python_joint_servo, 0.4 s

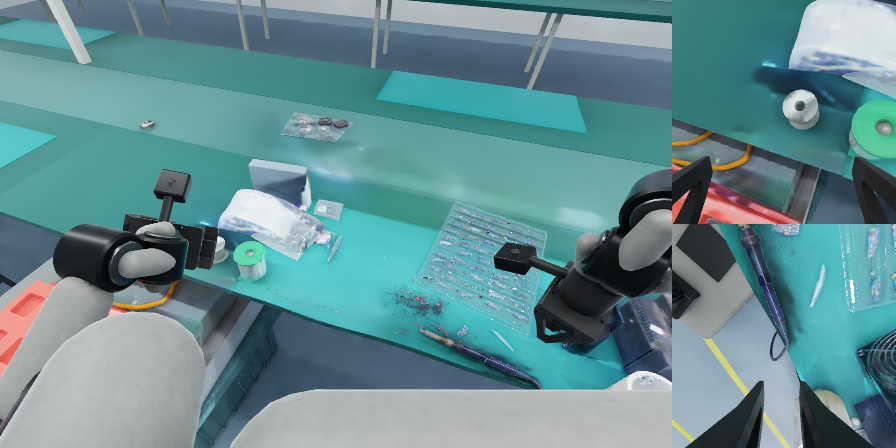R joints -32 91 -48 -147 70 70 7, 292 -248 148, 0 1 -100, 70 -71 0, 22. L joints 26 46 32 -149 55 69 19, 454 331 166, 73 14 -66, -2 -97 -23, 89. Torso joints 627. Base. Camera 64 63 599, 70 0 -71, 0 -100 0
right.servo_j([-0.554, 1.595, -0.833, -2.564, 1.227, 1.223, 0.126])
right.gripper.move(0.022)
left.servo_j([0.451, 0.795, 0.558, -2.606, 0.955, 1.199, 0.337])
left.gripper.move(0.089)
torso.move(0.627)
base.move(0.000, 0.000, 0.000)

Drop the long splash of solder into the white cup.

right.gripper.move(0.023)
base.move(0.020, 0.003, 0.007)
